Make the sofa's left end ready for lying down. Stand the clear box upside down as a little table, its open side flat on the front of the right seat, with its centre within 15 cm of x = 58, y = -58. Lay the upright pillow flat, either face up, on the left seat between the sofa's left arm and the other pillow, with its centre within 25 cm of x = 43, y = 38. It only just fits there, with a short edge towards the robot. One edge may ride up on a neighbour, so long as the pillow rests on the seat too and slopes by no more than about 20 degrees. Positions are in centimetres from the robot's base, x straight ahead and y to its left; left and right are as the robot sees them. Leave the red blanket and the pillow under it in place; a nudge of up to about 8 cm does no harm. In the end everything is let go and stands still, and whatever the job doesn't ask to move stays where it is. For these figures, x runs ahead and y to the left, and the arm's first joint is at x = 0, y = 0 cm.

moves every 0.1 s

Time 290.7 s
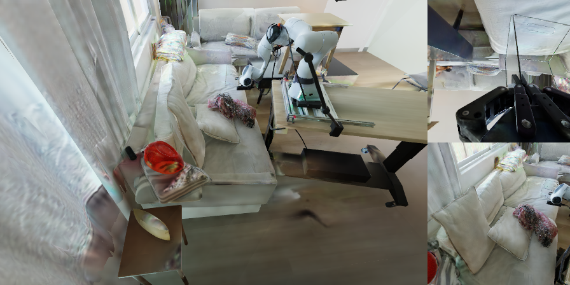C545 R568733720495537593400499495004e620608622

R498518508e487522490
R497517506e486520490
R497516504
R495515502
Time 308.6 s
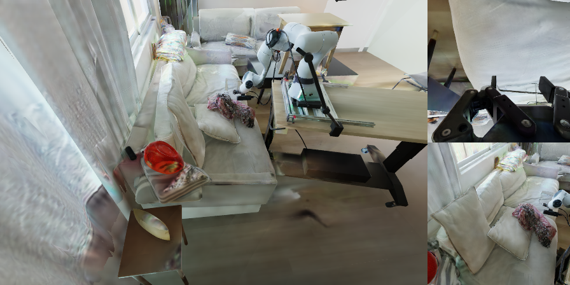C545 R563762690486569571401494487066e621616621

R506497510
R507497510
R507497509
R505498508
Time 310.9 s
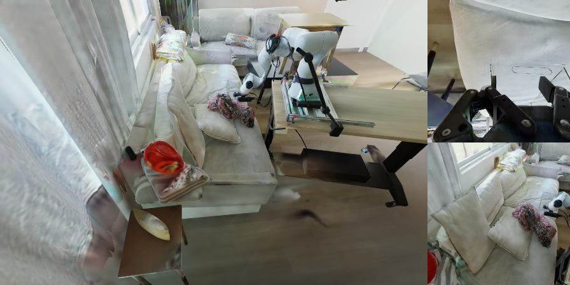C545 R564771689486576564401494486066e622626618

R505505480488501498500e497493502
R505499478488500498500
R504491478488500498500
R505481479488500498500
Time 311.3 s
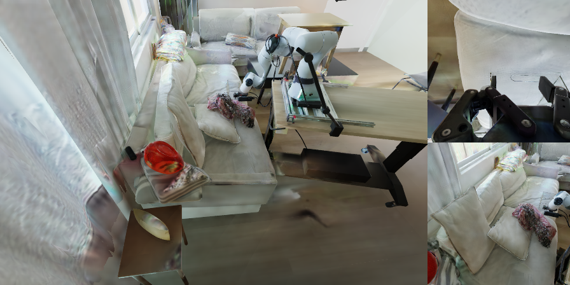C545 R564772685487582556401494486066e621624618

R506473480489500497500
R507471482491500497500
R508473483492500497500
R509481484493501498500
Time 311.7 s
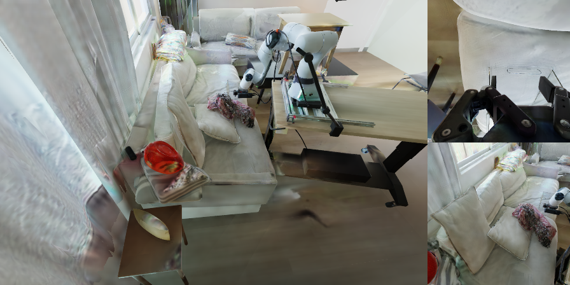C545 R564765683488585551401494486066e621616621

R509489485494501498500
R508494486495501499500e496484502
R507498487496501499500
R506498489497501499500
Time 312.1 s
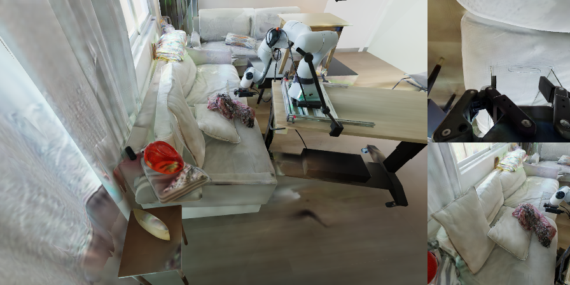C545 R565763682489586550401495486066e621613622

R504498490497502500500
R503497492497502500500
R502497495
R502498498
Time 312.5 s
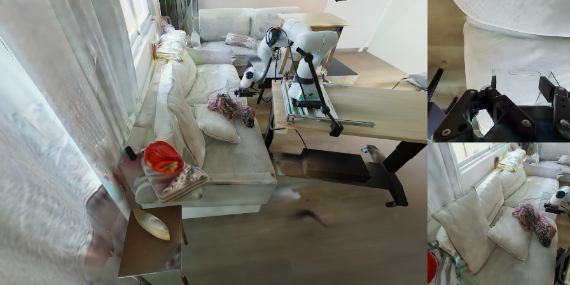C545 R566763680490587547401495487066e620611622

hold
hold
hold
R499502500
R499501500
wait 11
R499496500
R499491499
R500476496498499499500
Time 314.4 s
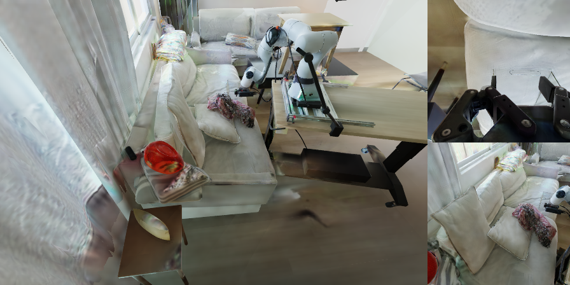C545 R566762680490588547401495488066e619609622

R500462494497499497500
R501444490496499496507
R503431488495498494507
R504422485495498494507
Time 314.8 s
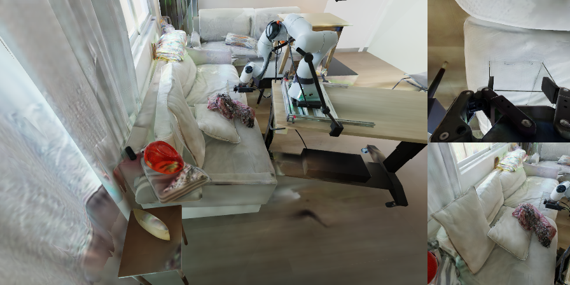C545 R564751679491589544401495488074e618598622

R506418483494498494500
R505416481494499494500
R504416480494499494500
R501416480493500495500
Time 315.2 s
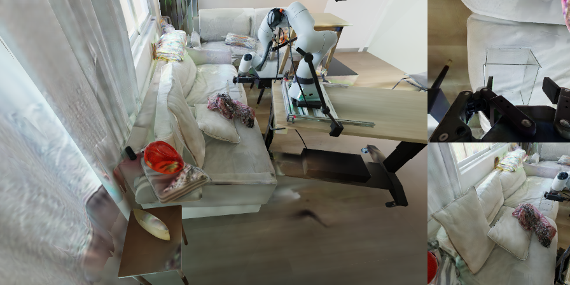C545 R561729677493592539401497490076e616578619

R499416479493500495500
R499416479493500495500
R499417478493499495500
R501424478493499495500
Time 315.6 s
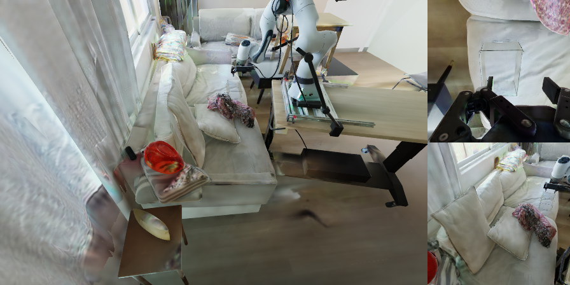C545 R555706674494594533400496493076e618559613

R504431478494499495500
R508447481495498495500
R511462484496498495500
R512478487497497495500
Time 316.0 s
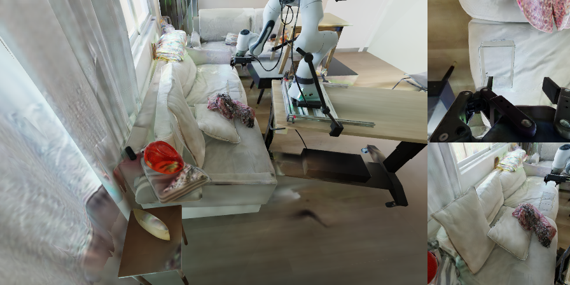C545 R554690671495595530400497494076e623548609

R512489490497497496500
R511495492498497496500
R510497494498498496500
R509497495499498496500
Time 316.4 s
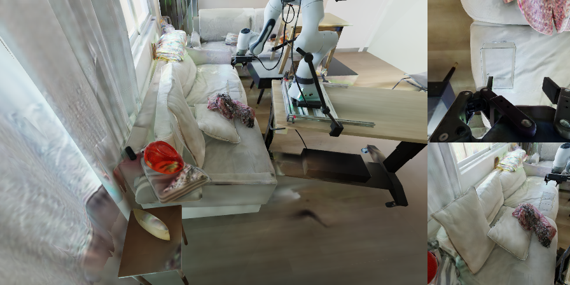C545 R555689670496596528400498493076e625546608

R507496495499498496500
R506495496499498497500
R505495498
R503497499
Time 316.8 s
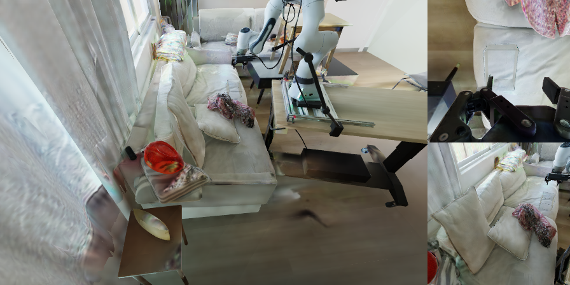C545 R556688669498596527400500492076e626545608

R502499500
hold
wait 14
R497500499500499500500
R495498496500497500500
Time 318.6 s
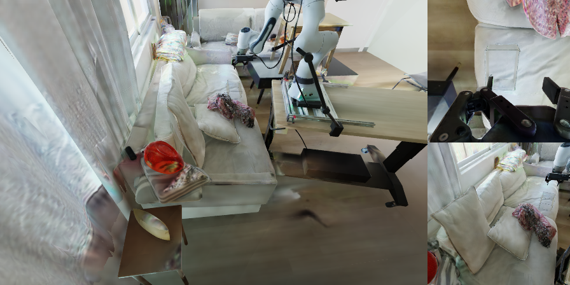C545 R557688669498596527400501491076e626544607

R490495489500493500500
R487492483500489499500
R482488474499483498500
R480484466499479497500
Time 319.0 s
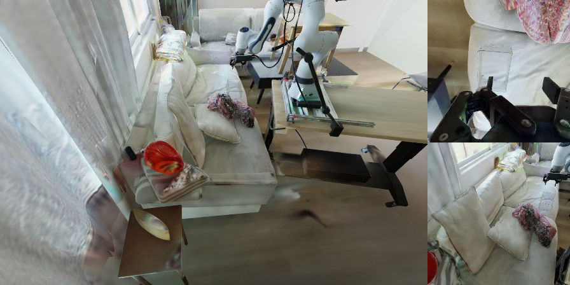C545 R551687664495596526402501481076e625544607

R480480461499477497500
R483476459499476496500
R491478467500480496500
R492478467500480496500e503480482
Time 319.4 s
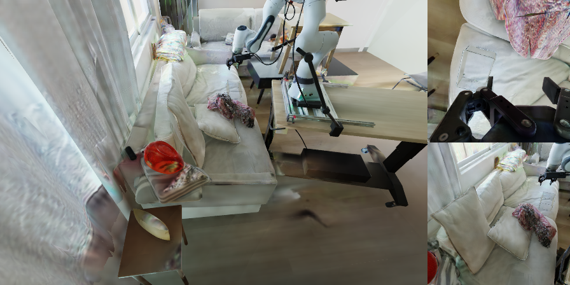C545 R542682654492597523409502460076e625541604

R491478466500479496500
R493481471500482496500
R491480468500480496500
R489479467500479496500
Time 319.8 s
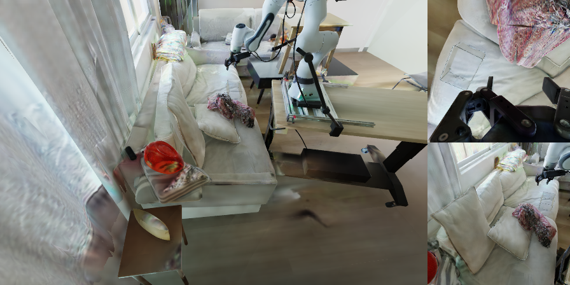C545 R536678644490597520418503443076e625539601

R492481471500482497500
R491480470500481497500
R490479469500479496500
R493482473500481496500
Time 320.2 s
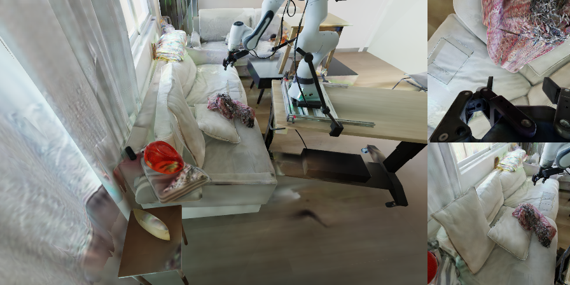C545 R530673635488598517431504428076e625537599

R491480471500480496500
R489480470500479496500
R491482474501482497500e501488486
R489481473501481497500e500488486
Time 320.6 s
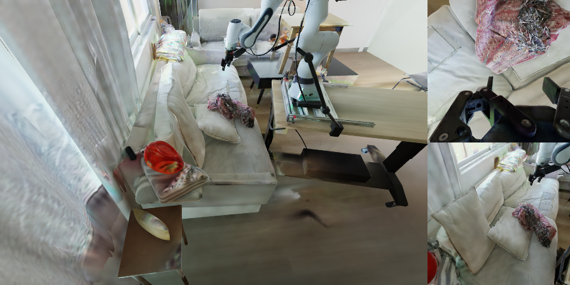C545 R525669625487598513446504416076e625536598

R488480471501479497500
R490482475501482497500
R488480473501481497500
R486479473501479497500
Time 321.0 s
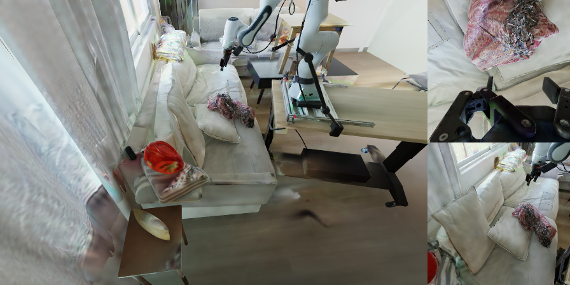C545 R519665615487599509463503407076e624535596

R488481479501482497500
R484480478501481497495
R482479477501479497495
R483482480501482498500
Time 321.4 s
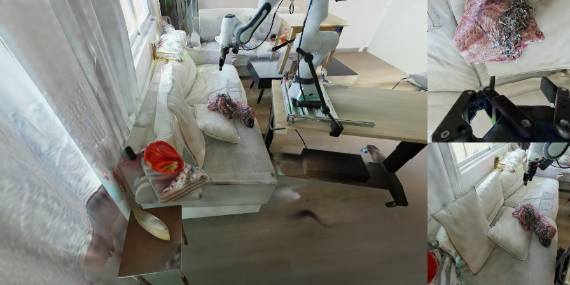C545 R515660606488599507482505402070e623534595

R480483476500481499500e493500496
R477484474500480499500
R479486476500482499500
R476485473501481499500
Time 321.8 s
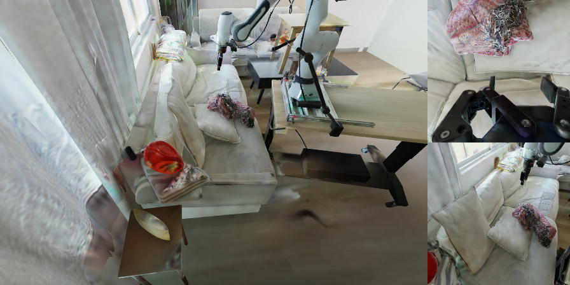C545 R510656599488599505499505400070e622533593

R474485471501480499500
R476487474501481500500
R474487472502481501500
R474487470503481501500
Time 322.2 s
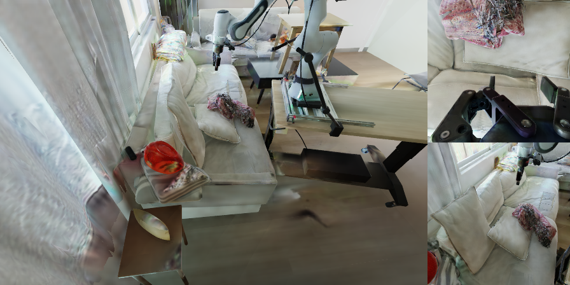C545 R503652587488599503520506402070e618534592

R475488472504482501500
R473487471505481502500
R471487471505480503500
R472488474505481503500e484504492
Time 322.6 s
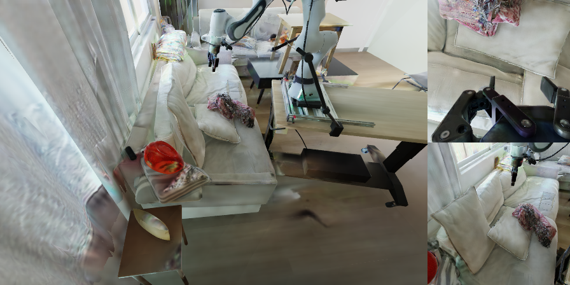C545 R497648575486599503537508408070e614535590

R471488473506481503506e483504491
R471487473506480503506
R472488476506481503500
R470488475507481503500
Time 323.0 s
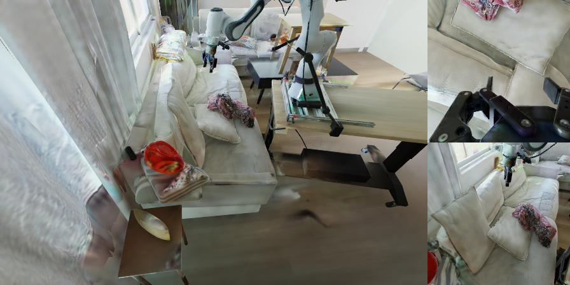C545 R491645565483599503552512415077e610536587

R469488474507480503500
R470489475506481503500
R469489473506481503500
R468488472506480504500
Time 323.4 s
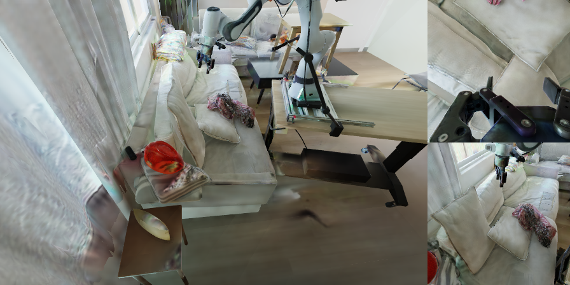C545 R484642554480598505568517429077e605538584

R469489474505481504500
R468488472505481504505e479511489
R468487471505480503505e478512487
R468488474506482503500
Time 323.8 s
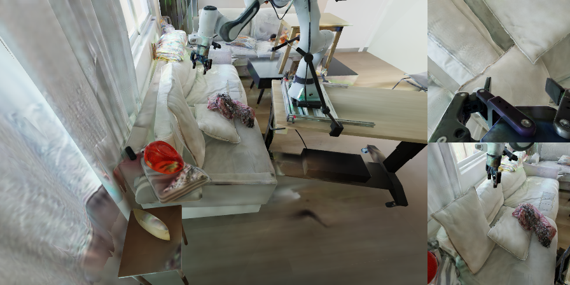C545 R478638542477597503580521444082e600540581

R467488473506481503500
R466489473507481504500
R467490476506482504500
R466491475506482504500
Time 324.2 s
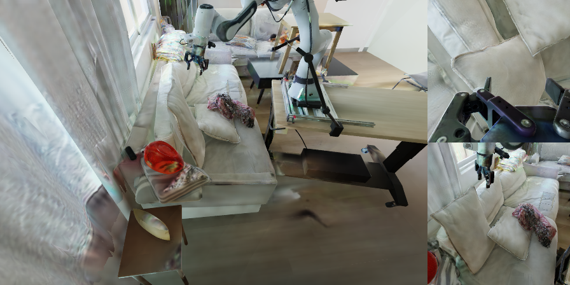C545 R471634531474597502589525461082e594543577

R464490474506481504500
R465491476506482504500
R465491476506482504500
R467492479506484504500
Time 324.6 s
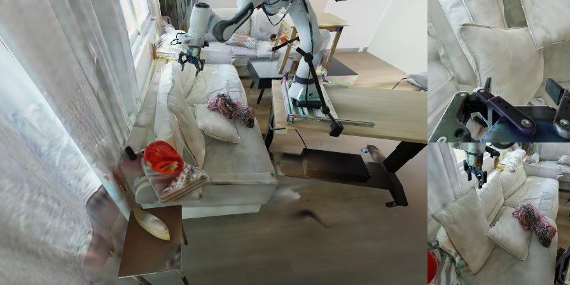C545 R465631520472596500594528479082e589547573

R469493483506486504500
R473495489505489503500
R476496493504491503505
R478496497504493503505e489509486
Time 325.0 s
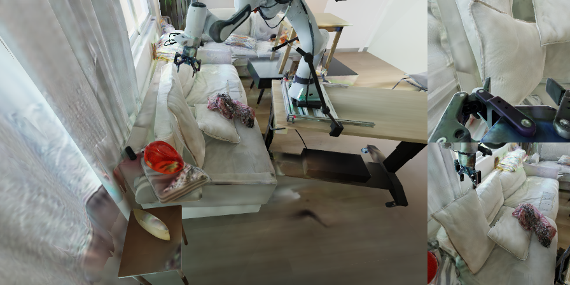C545 R461630514471596499595529490083e585550569

R479497499504494503500e491508487
R481497500504495503500
R483496499503495503500
R485497501503497502500
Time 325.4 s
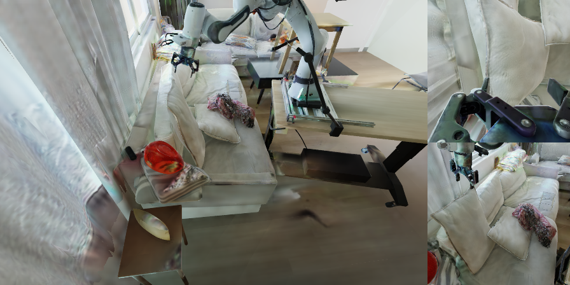C545 R458629511469595499595531497087e583552567

R486497502503497502500
R486498502503497502500
R486498503503497502500
R487499505503498502500
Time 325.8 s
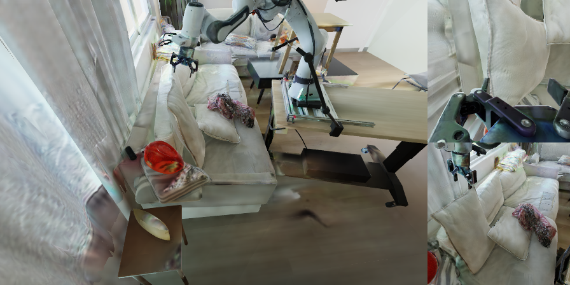C545 R457628509469595498595531500087e582552565

R488499507503499502500
R489499508503500502500
R490499509503500502500
R490499509503500502500
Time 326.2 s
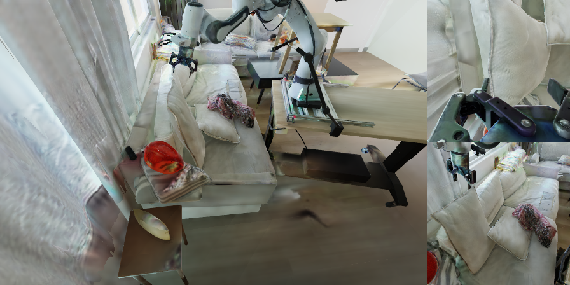C545 R456628509469595499595531501087e582553565

R491500508
R494500505
R496500502
hold
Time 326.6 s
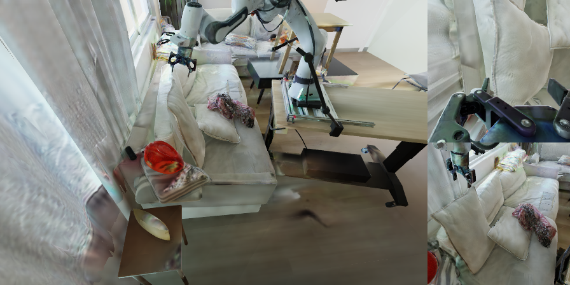C545 R454628511467595501594533502087e581554564

hold
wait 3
R498505497
R494509494
R487519486499499499500
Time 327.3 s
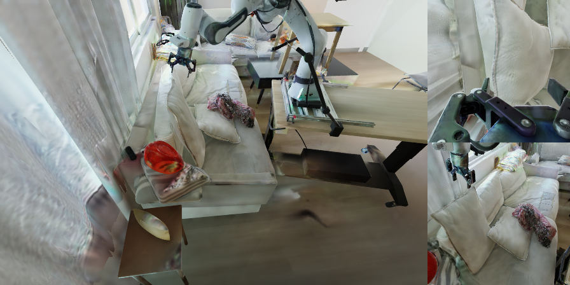C545 R454628510467594501594533502087e581554563

R480527479499498499500
R480526480
R477529478499498499500
R474530479
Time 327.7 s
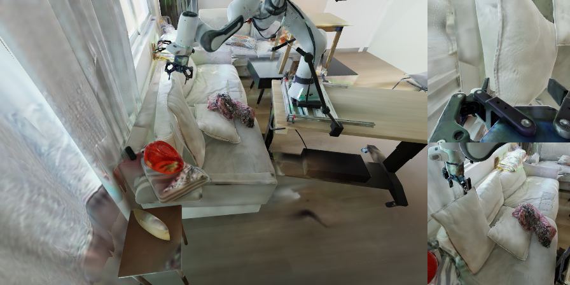C545 R449637504468595500595532504087e576563557

R476525482499498499500
R476529485
R476533487
R477537493
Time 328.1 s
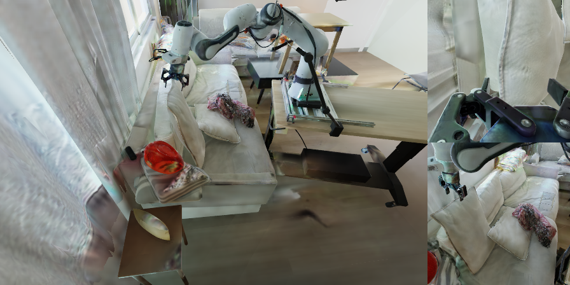C545 R444644499469595500595531506087e572571550

R479539496
R481539499
R483538501
R491532501499501499500
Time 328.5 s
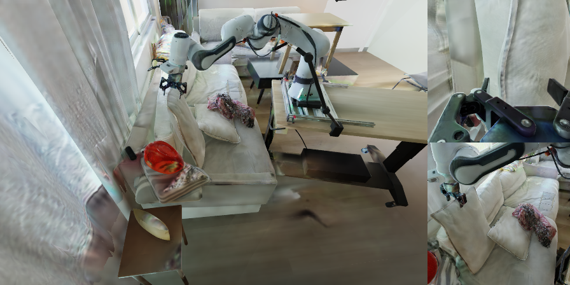C545 R440658498470596500595530506087e569583543

R498526501
R510518502499501497500
R520511503499500496500
R527507504499501495500
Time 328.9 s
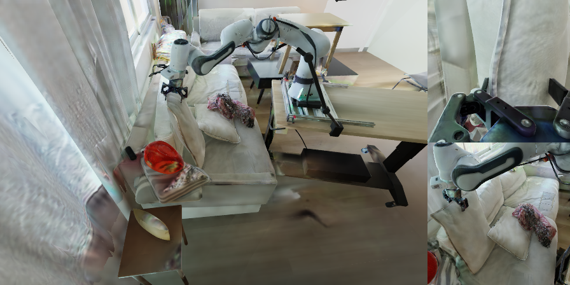C545 R442664498473596500596527507087e569586543

R532506504499501494500
R530501504499502495500
R530500502498502495500e505469523
R529500501498502495500e506471521
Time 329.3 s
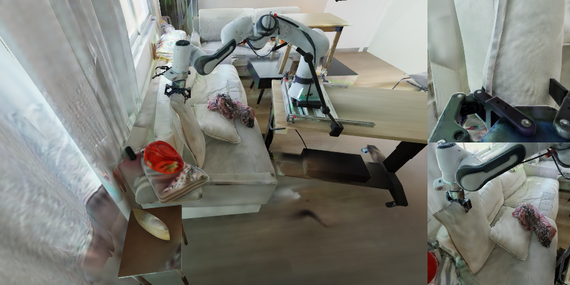C545 R447666499477597501597523508087e569583547

R527500501498502495500
R525501502498502496500
R524503502498502496500
R521504502498503497500
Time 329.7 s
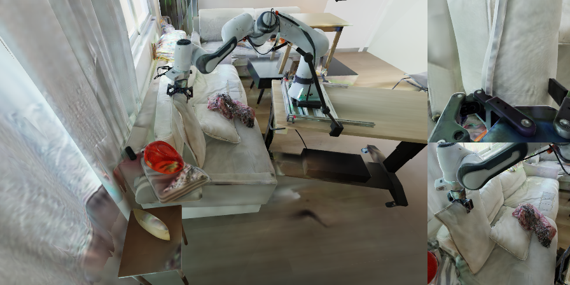C545 R450666499479598501597521509087e570579549

R522504502498503497500
R523505502498503496500
R522506502498503496500
R520506502498503496500
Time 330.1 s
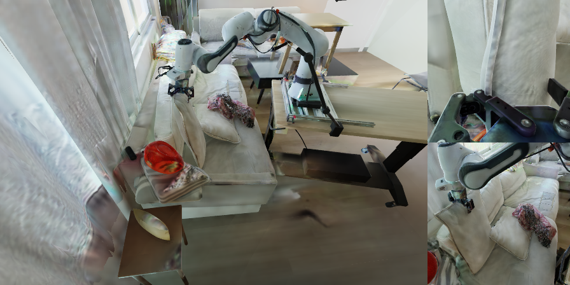C545 R452665499480598501598520508087e570578550

R519506501498503497500
R518506501498503497460
R517506501498503497460
R517507502498502497460
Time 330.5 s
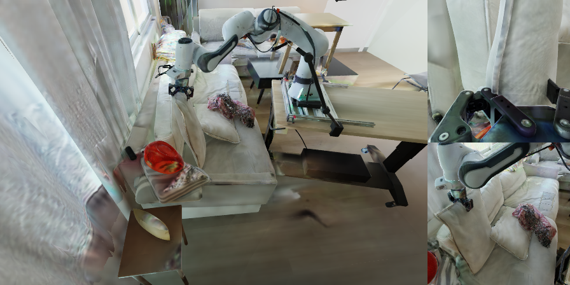C545 R451664499479598501597521508070e570577550

R519511502498502496460
R520515502498503495460
R520517502498503495460
R520517503498503495460
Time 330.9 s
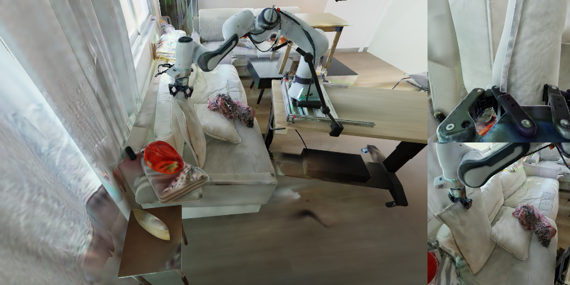C545 R451663499478598501597522508053e570576550

R520517503498503495460
R520517503498503495460
R520517503498503495490
R520517503498503495490
R520517503498503495490
R519517503498503495490
R519517503498503495490
R519517503498503495490
R519517503498503495490
R519517503498503495490
R519517503498503495490
R519517503498503495490
R519517503498503495490
R519517503498503495490
R520513502498503495490
R520509502498503495490
R520497502498503495490
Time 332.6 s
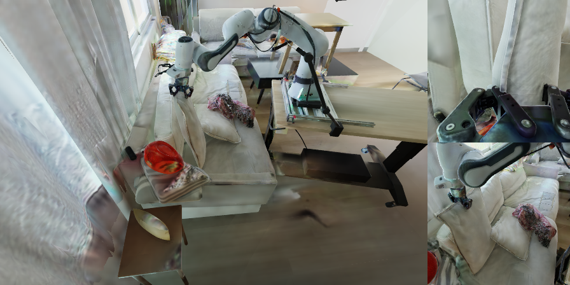C545 R452662499479598501597521508053e571576550

R521485501498504495490
R521468500498504496490
R520451499498504497490
R518434498498504498490
